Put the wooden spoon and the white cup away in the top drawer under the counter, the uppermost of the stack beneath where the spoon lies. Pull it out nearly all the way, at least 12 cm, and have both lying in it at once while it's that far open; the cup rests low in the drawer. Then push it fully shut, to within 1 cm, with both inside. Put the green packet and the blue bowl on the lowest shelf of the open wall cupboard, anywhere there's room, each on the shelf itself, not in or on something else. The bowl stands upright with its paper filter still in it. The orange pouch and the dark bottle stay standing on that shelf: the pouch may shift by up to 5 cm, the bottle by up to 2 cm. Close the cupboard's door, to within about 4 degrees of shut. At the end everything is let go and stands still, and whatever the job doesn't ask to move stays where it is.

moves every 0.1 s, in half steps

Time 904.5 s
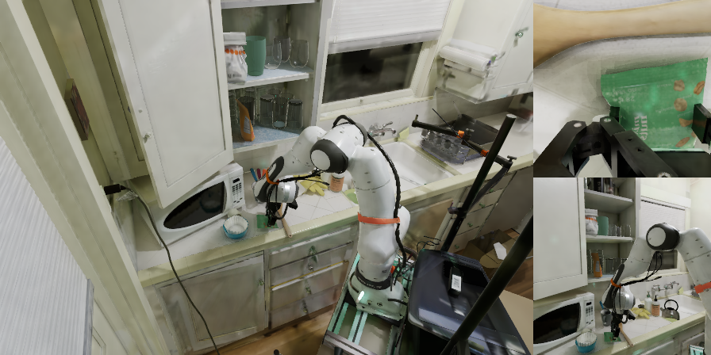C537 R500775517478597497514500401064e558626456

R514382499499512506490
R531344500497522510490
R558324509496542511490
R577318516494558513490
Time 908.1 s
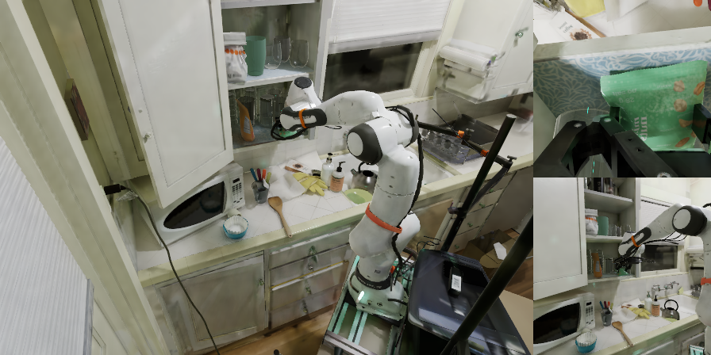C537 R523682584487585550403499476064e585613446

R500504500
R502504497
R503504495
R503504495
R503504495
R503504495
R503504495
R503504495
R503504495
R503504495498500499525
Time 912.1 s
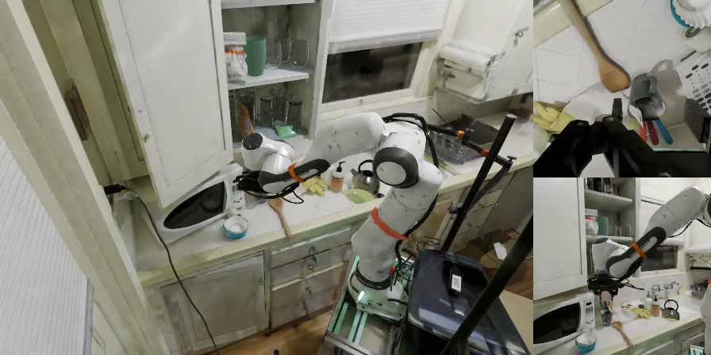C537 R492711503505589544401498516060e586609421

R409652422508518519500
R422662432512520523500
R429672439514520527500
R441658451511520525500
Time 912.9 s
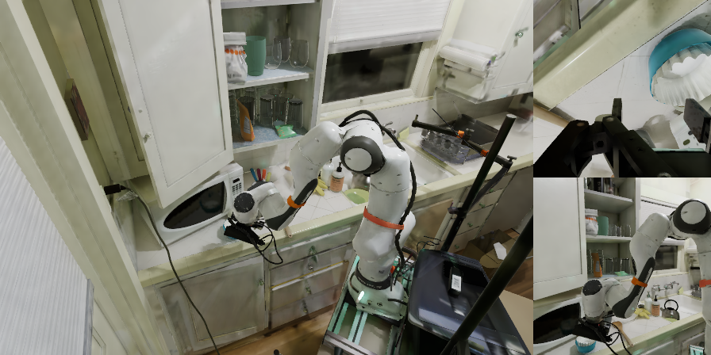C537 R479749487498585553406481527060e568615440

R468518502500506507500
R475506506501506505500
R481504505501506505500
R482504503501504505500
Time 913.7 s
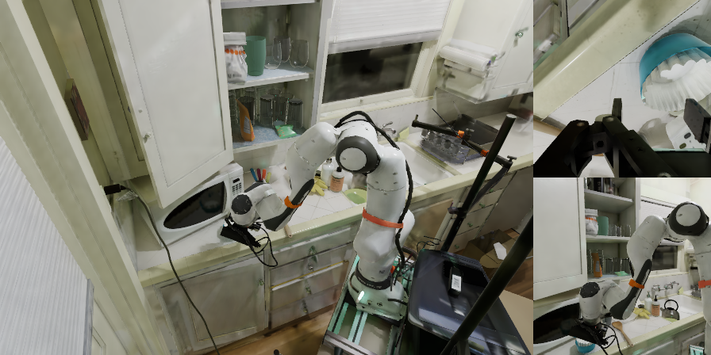C537 R476750488497584553407478530060e566617442

hold
hold
hold
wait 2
R502520513
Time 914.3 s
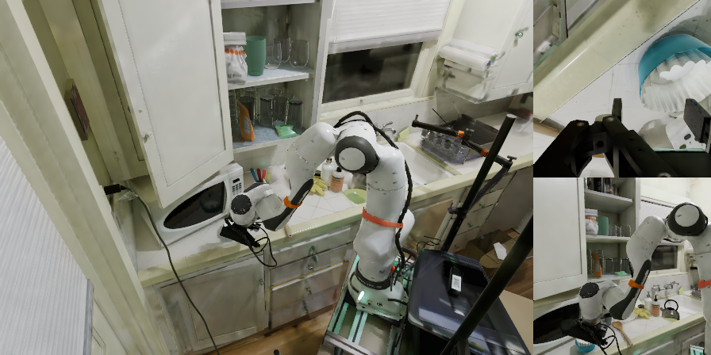C537 R476750488497584554407478530060e565618443

R501544526
R500568539
R495586546
R491590546
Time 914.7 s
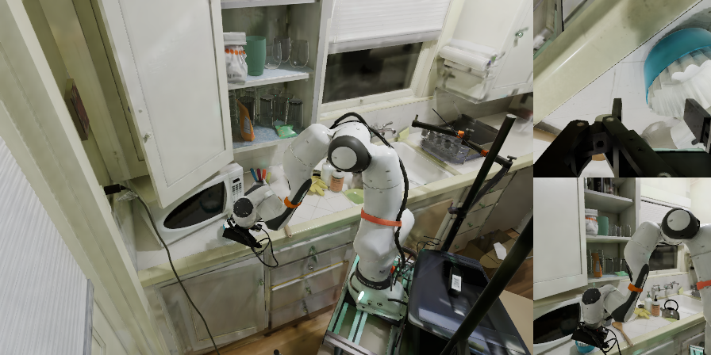C537 R477756493497583555407478529060e562620447

R488588544
R486570531
R485552521
R485530510
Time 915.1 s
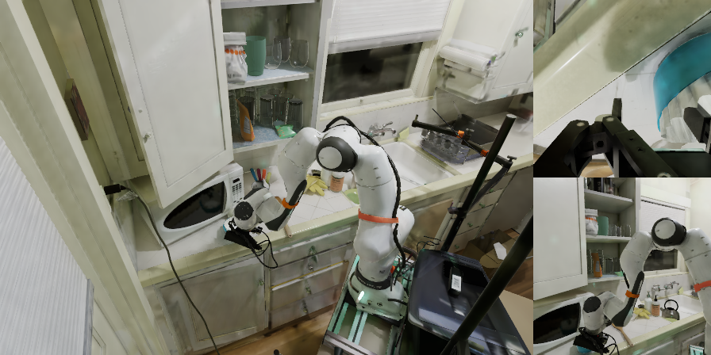C537 R477767499498584554407479530060e557626455

R487514502
R489504498
R492500498
R493500496
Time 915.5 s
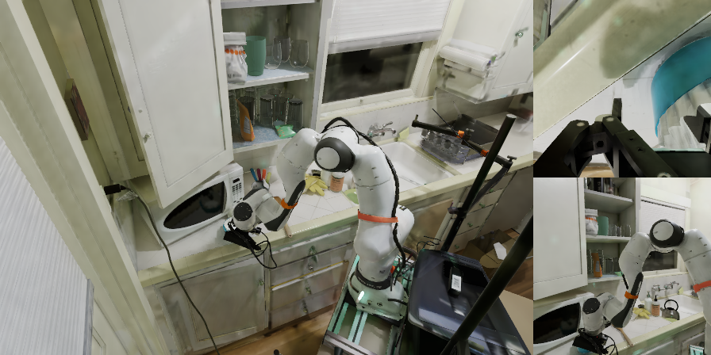C537 R476769500498584554407479530060e556628456

R495500497
R497502498
hold
hold
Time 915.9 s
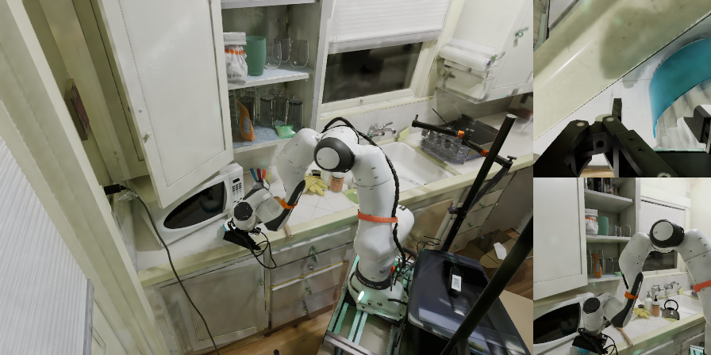C537 R476769500497584554407478530060e555628456

hold
hold
hold
R500500500500500500460
R500500500500500500460
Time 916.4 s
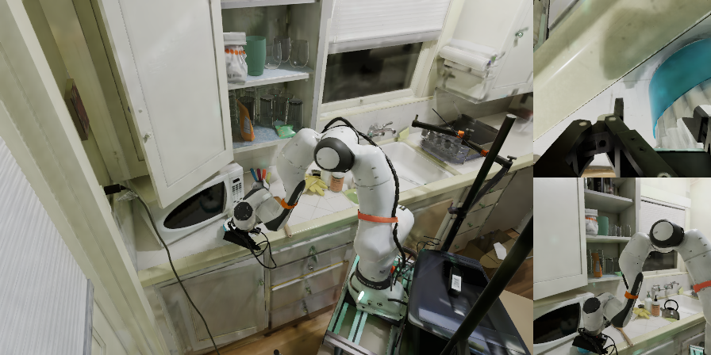C537 R476769500497584553407478530053e555628456

R500500500500500500460
R500500500500500500460
R500500500500500500461
R500500500500500500471
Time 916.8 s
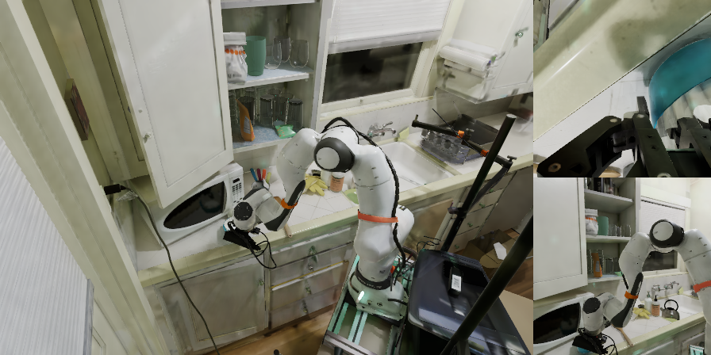C537 R476769500497584553407478530015e555628456

R500500500500500500481
R500500500500500500490
R500500500500500500491
R500500500500500500491
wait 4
R509468493
R518436490503502499491
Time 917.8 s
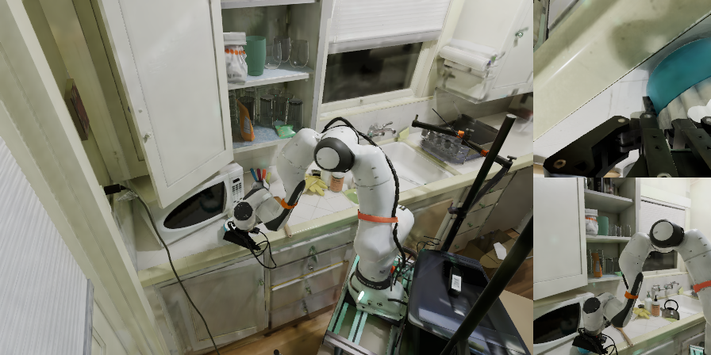C537 R475769500497584554407477530009e556627455

R536386487503504499491
R559342484503508499491
R591316496504510498491
R618308513505512496491
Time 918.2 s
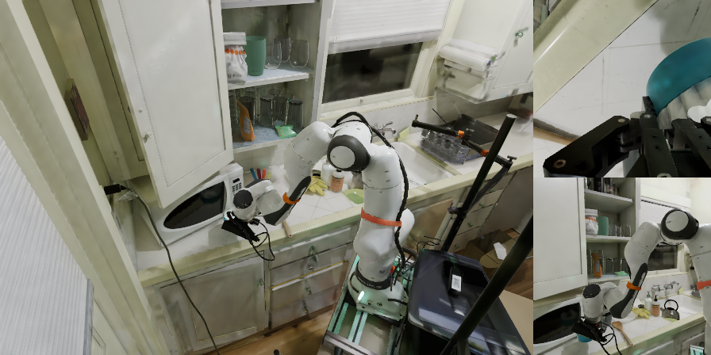C537 R477751500497584554409475534009e565619445

R642314527504512493491
R652326535502510492491
R653334536501508494491
R653340536501506494491
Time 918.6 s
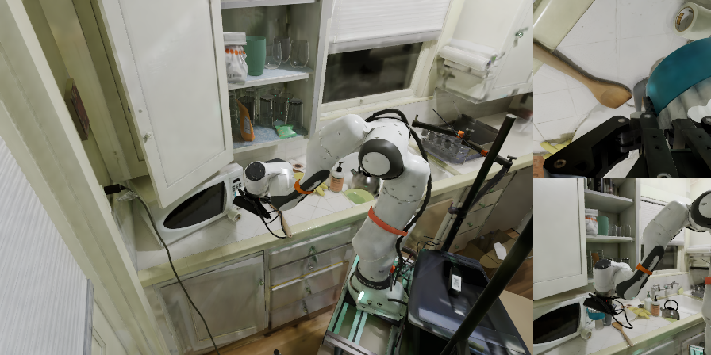C537 R490728506500584554411475538009e581610430

R649344539501504494491
R646346537500502493491
R637350540500500493491
R627352541497500493491
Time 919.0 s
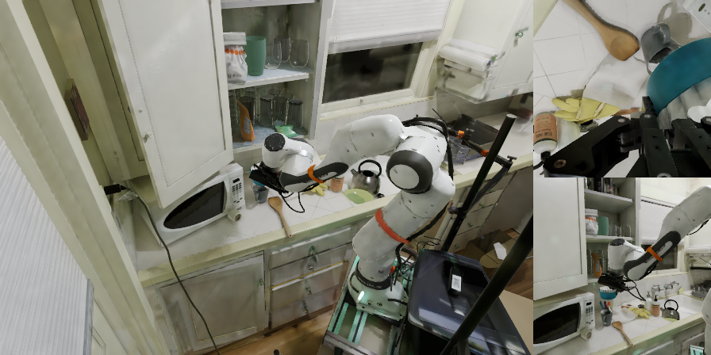C537 R510701517501583556412474540009e598609413

R611356548495500492491
R595358555492500493491
R567370575491500495491
R542384593491500495491
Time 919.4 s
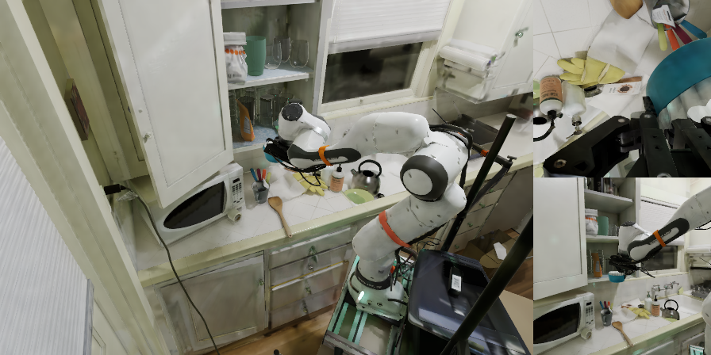C537 R523678529502582558412473540009e605610408

R508420610490500494491
R481454624490502494491
R454488631488502493491
R438510638488502493491
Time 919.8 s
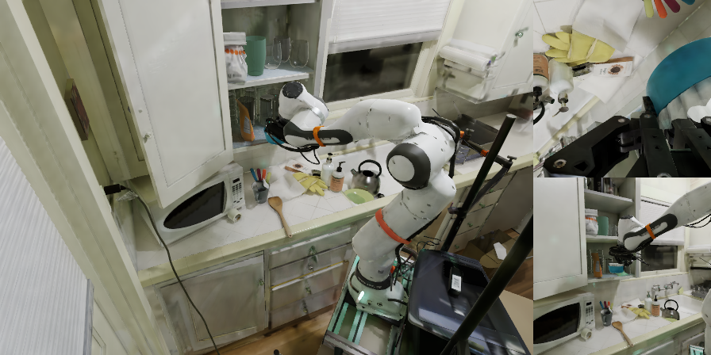C537 R523668544502581558413473541009e601609416

R430520640487500494491
R429520642489500496491
R435518627489498496491
R445516611490498494491
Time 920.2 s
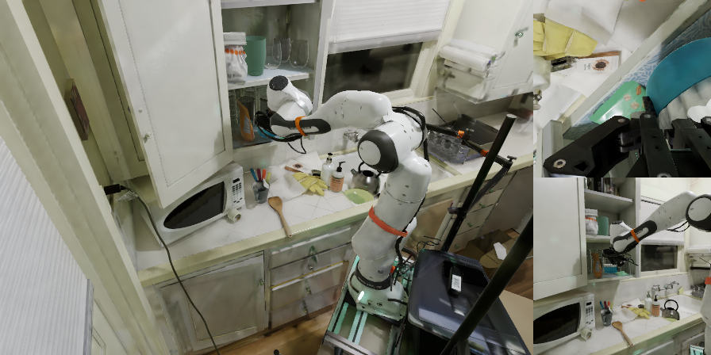C537 R512671565504582557413475542009e586610435

R460524578491498495491
R475530550490498497491
R487534525490498497491
R494534513490498497491
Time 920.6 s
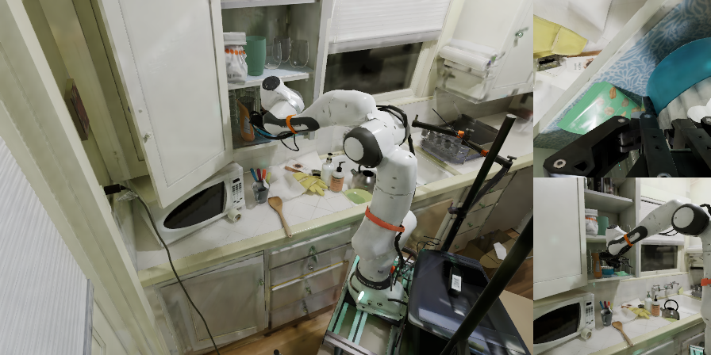C537 R508676574505583556413476543009e580613445

R500522504492498498491
R502512501494498499491
R503504499
hold
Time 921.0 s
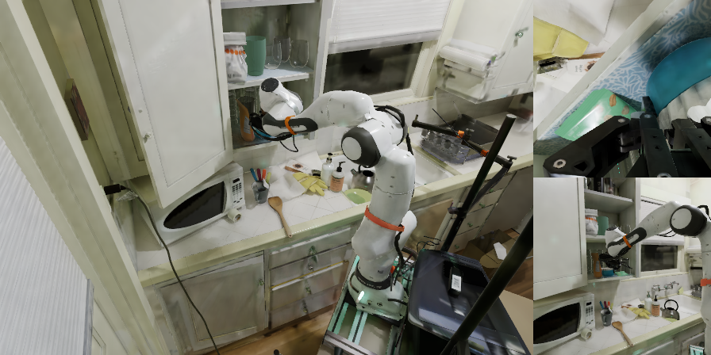C537 R507678574505583555413477543009e579614446

hold
hold
hold
hold
R499502497
